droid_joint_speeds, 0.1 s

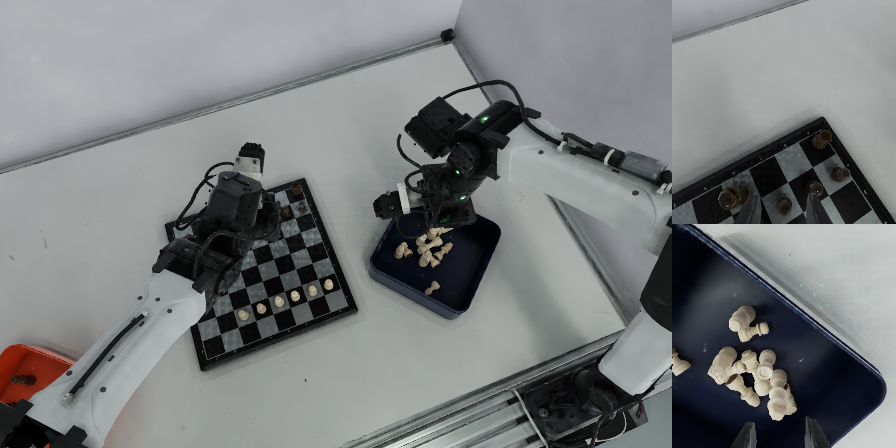R joints 19 109 85 -63 -4 -58, 346 -270 99, 3 9 -100, 97 -22 1, 29. L joints -43 134 108 -16 -10 -12, 477 -8 107, 65 -37 -66, -48 -88 2, 26. Camera 127 -12 771, 36 -14 -92, -36 -93 0

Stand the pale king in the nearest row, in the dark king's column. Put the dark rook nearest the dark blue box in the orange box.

[-0.10, 0.00, -0.06, 0.06, -0.03, -0.34, 0.68, -0.02, 0.20, 0.31, -0.12, 0.05, 0.09, 0.72]
